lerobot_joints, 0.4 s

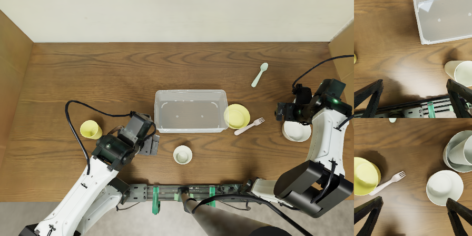R joints -31 88 73 -58 -7 -26, 296 -407 172, 30 -4 -95, -8 -100 2, 92. L joints -33 58 55 -67 -7 -21, 188 156 189, 34 -7 -94, -17 -99 1, 92. Camera 32 31 911, 32 0 -95, 0 -100 0
{"right_j1.pos": -31.2, "right_j2.pos": 87.6, "right_j3.pos": 72.7, "right_j4.pos": -58.1, "right_j5.pos": -6.8, "right_j6.pos": -26.1, "right_grip.pos": 99, "left_j1.pos": -33.0, "left_j2.pos": 57.7, "left_j3.pos": 55.3, "left_j4.pos": -67.4, "left_j5.pos": -6.6, "left_j6.pos": -20.8, "left_grip.pos": 99}

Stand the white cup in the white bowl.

{"right_j1.pos": -12.6, "right_j2.pos": 67.3, "right_j3.pos": 55.6, "right_j4.pos": -61.6, "right_j5.pos": -8.8, "right_j6.pos": -32.9, "right_grip.pos": 100, "left_j1.pos": -4.7, "left_j2.pos": 56.5, "left_j3.pos": 53.5, "left_j4.pos": -67.3, "left_j5.pos": -4.8, "left_j6.pos": -14.0, "left_grip.pos": 100}
